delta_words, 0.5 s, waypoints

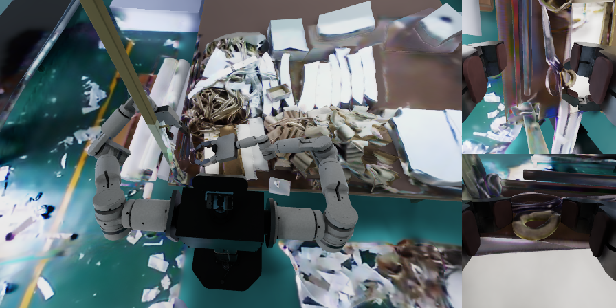R -217 1343 693, -86 51 3, 3 0 100, 57. L -315 1252 783, 26 96 5, 96 -26 -6, 101. Camera 1393, 0 88 47, 100 0 0

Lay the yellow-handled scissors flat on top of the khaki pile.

R right 35 up 12 near 20 cw 3 close 1 L right 8 up 1 tipright 1 close 1
